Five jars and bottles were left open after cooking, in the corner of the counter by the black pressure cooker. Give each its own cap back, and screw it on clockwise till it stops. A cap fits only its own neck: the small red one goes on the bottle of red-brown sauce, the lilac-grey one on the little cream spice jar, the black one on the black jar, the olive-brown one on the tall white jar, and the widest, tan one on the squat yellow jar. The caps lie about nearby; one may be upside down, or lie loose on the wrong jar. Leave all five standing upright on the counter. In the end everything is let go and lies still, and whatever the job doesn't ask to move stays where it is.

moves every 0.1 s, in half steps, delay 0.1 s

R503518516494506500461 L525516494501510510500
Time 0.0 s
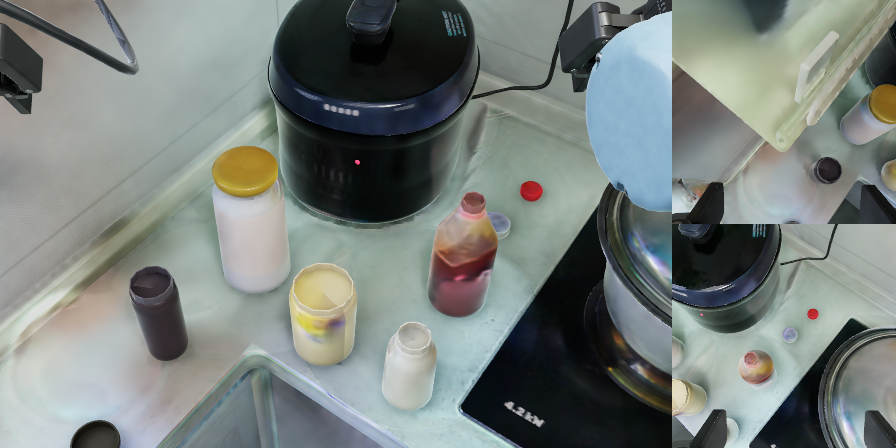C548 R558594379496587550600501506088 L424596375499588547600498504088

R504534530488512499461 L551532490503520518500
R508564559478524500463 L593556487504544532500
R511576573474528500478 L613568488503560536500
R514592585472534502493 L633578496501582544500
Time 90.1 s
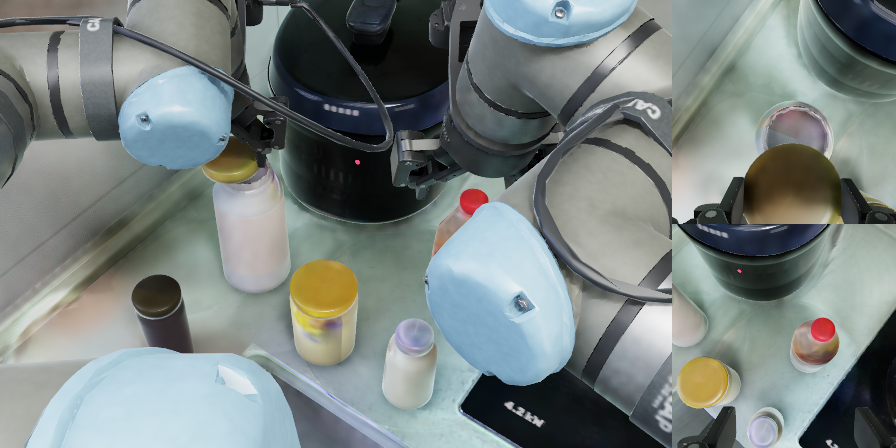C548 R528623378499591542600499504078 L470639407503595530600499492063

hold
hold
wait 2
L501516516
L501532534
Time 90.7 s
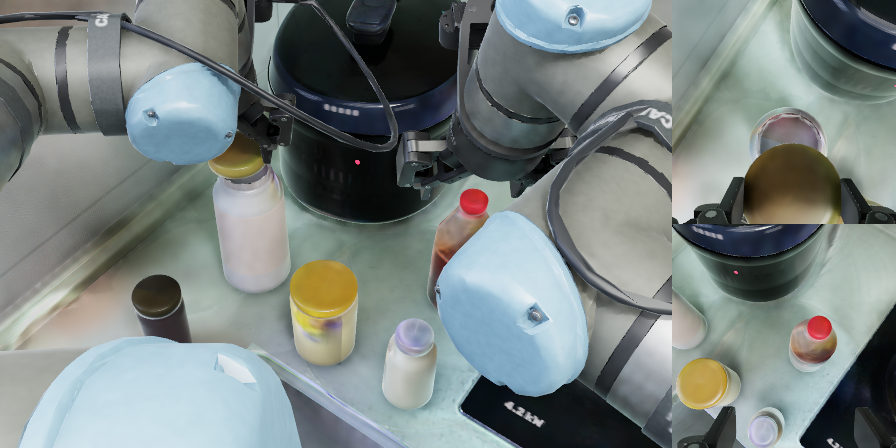C548 R529623378498591542600500503078 L471639408503595531599500490063

L503546544
L503544540
L502538524
L501530510
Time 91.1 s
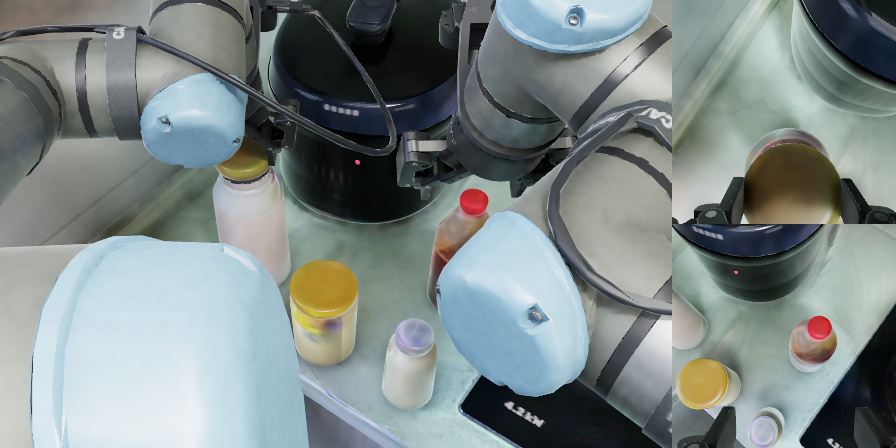C548 R529623378498591542600500503078 L471646414503595531599500490063

L500520500
L500516498
L500510500
L500508500
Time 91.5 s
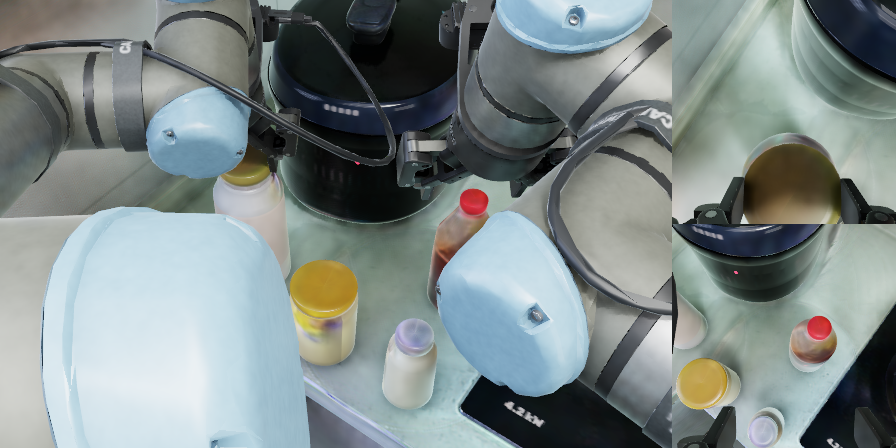C548 R529623378498591542600500503078 L472649415503595531599500490063

L500506500
L500504498
hold
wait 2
L500502500500502500514
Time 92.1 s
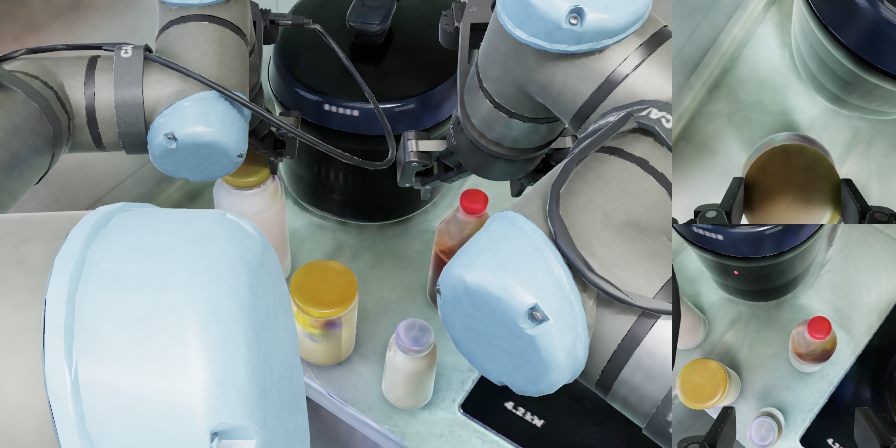C548 R529623378498590543600500503078 L472650415503595531600500490063

L500500500500502500514
L500500500500500500514
L500500500500500500509
hold
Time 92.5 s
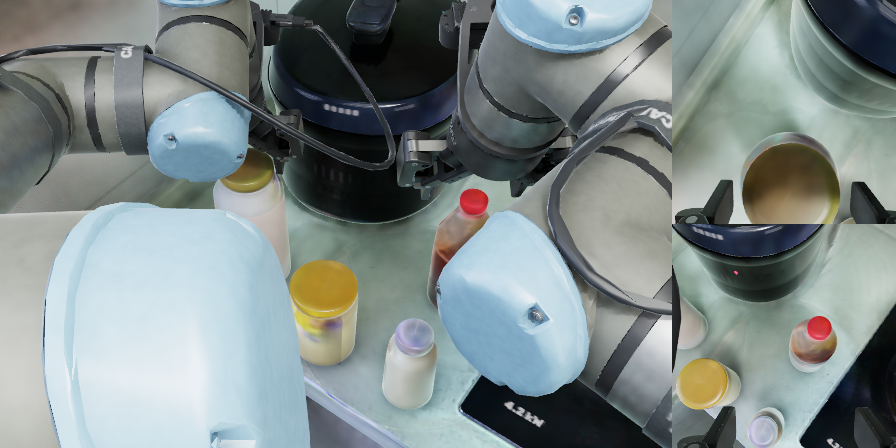C548 R529623378498590543600500503078 L472650415503595531599500490077

hold
hold
hold
R487504509494496496500 L499474490
R473510518490492493500 L497448482
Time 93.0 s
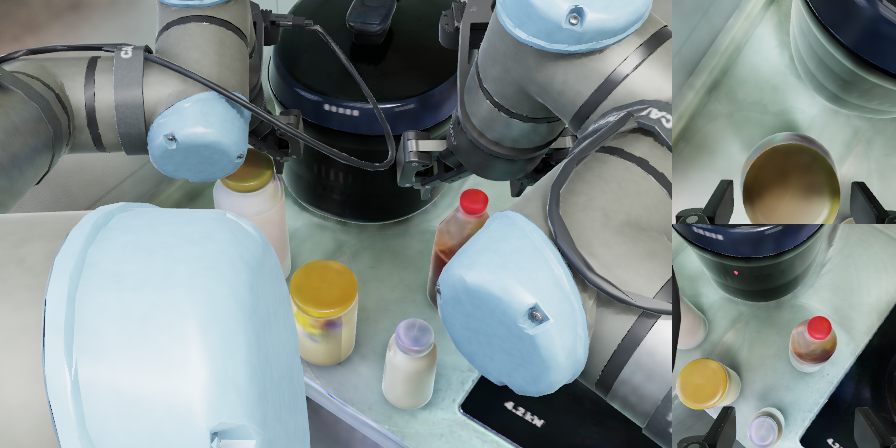C548 R528623378498591542600500503078 L472650415503595531599500489077

R437524541479480490500 L486440471515518487500
R411536559471470488500 L478454466530536474500
R394540572467466489500 L469494466545552467500
R398540571468466494500 L470520474549554468500
